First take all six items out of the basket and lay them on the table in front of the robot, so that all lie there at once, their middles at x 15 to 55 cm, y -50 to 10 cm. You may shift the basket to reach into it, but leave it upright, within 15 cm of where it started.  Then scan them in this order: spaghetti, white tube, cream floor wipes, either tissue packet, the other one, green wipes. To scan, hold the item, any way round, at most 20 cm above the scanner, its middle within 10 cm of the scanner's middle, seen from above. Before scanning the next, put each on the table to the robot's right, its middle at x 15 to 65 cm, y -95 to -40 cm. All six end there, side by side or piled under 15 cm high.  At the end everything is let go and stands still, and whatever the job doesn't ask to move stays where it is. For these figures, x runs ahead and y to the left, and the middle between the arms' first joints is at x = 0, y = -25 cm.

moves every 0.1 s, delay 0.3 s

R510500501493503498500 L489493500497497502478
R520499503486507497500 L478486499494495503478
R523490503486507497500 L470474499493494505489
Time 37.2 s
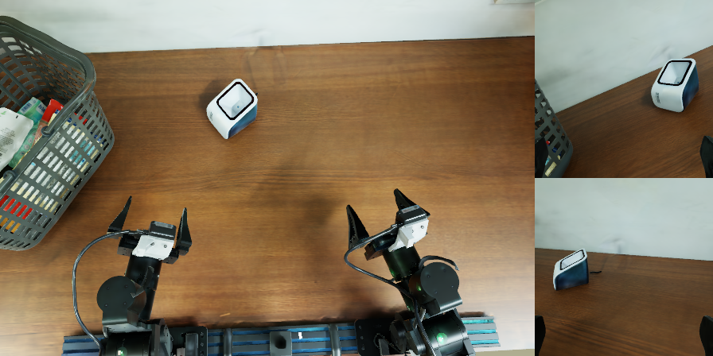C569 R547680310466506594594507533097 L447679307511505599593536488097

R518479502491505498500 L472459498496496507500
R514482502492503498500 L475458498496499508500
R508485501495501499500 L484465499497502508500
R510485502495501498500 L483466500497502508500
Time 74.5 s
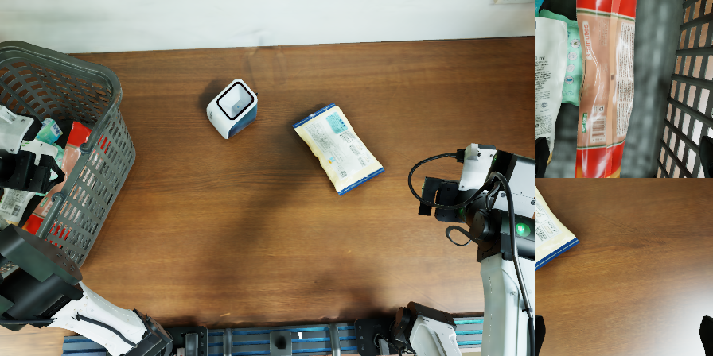C569 R584679313510583554599496488097 L387687322513597522597492478096

L491520493500504509500
L492513497502503509500
L493508499503502508500
L493502501503502508500
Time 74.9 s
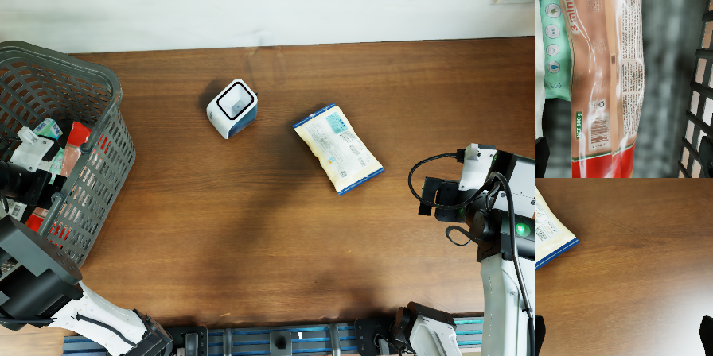C569 R584679313510583554599496488097 L386699318510598514596494473096

L492495503505501507500
L491493506506500507500
L490492507506500506500
L490492507506500506500
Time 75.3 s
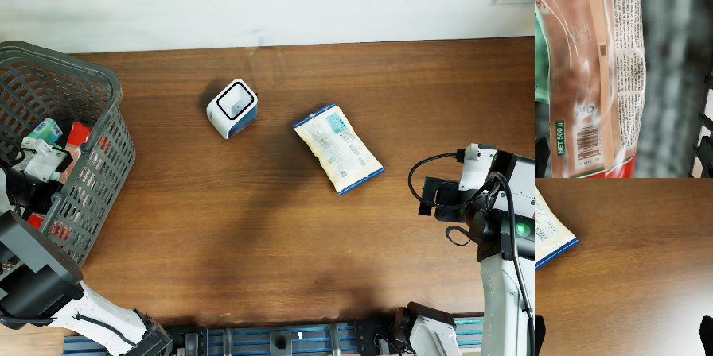C569 R584679313510583554599496488097 L387706316509599511596494472096

L490493508506500505500
L490496507506500505500
L491497508506500505500
L491496507505499504500
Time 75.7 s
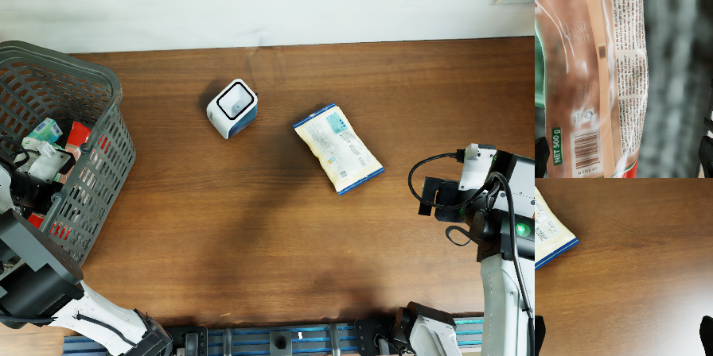C569 R584679313510583554599496488097 L387708317507599511596496471096

L491493507505499504500
L490490507506499504500
L490489507506499505500
L490489506506499505500
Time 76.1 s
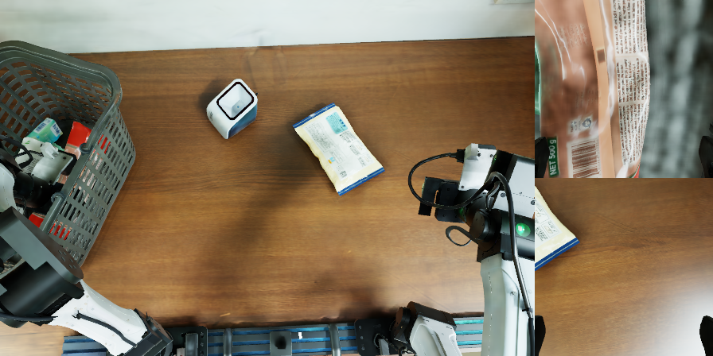C569 R584679313510583554599496488097 L387710317508599511596496471096

L490489506506499504500
L492488504504499504500
L494489503504500503500
L495489503504500503500
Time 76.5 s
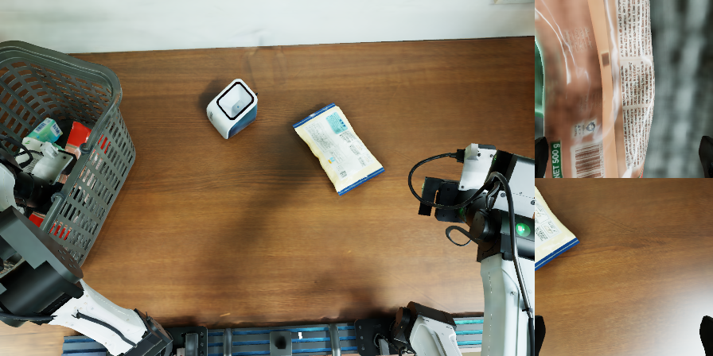C569 R584679313510583554599496488097 L387711318506599513596498471096

L496490502503500502500
L497492501
L498496501
L498498501
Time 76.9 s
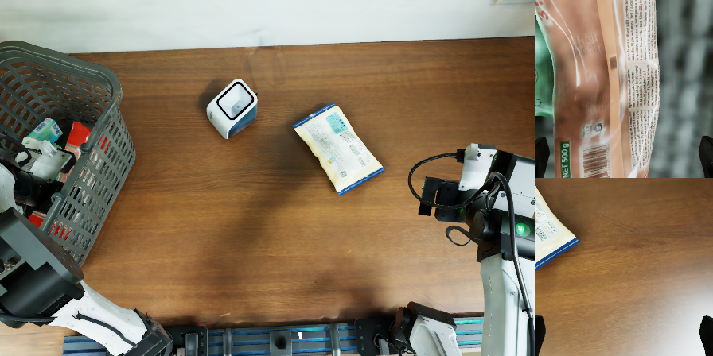C569 R584679313510583554599496488097 L386709319504599515596500471096

L498498501
L498498501
L499498501
L499498501
L499498502
L499498502
L500498502
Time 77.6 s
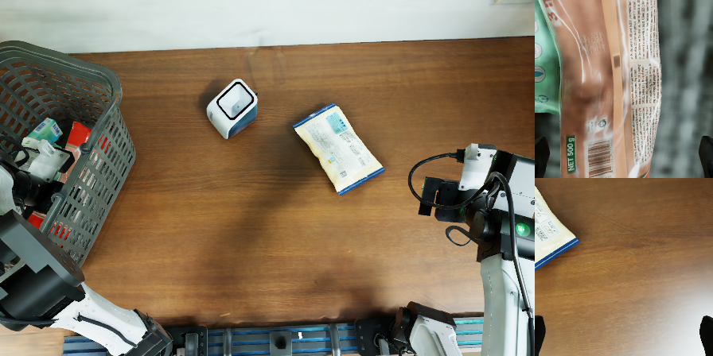C569 R584679313510583554599496488097 L385708319504599515596501471096

L500500501
L501500500
hold
L498510499500500501500
L496519499501499501500
L498520496
L504527491497500498500
